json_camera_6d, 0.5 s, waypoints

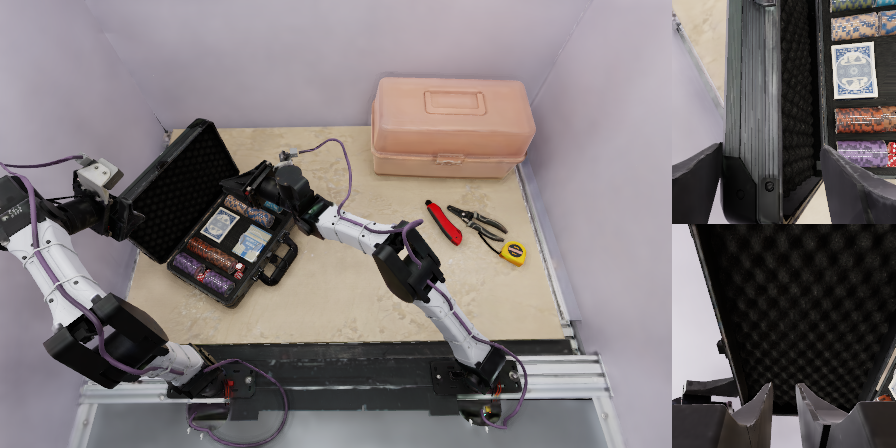R -260 -95 883, -86 -40 31, 7 51 86, 18. L -456 -35 791, 34 -40 85, 84 53 -9, 72. Camera 925, -1 -47 -88
{"right": {"position": [-0.260, -0.095, 0.883], "rotation": [0.499, -0.763, 0.411, 0.074, 0.510, 0.857], "gripper": 0.018}, "left": {"position": [-0.456, -0.035, 0.791], "rotation": [0.415, -0.747, -0.519, 0.845, 0.528, -0.086], "gripper": 0.072}}

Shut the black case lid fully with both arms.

{"right": {"position": [-0.260, -0.097, 0.876], "rotation": [0.497, -0.765, 0.409, 0.068, 0.505, 0.861], "gripper": 0.018}, "left": {"position": [-0.454, -0.034, 0.792], "rotation": [0.409, -0.752, -0.517, 0.846, 0.526, -0.094], "gripper": 0.071}}
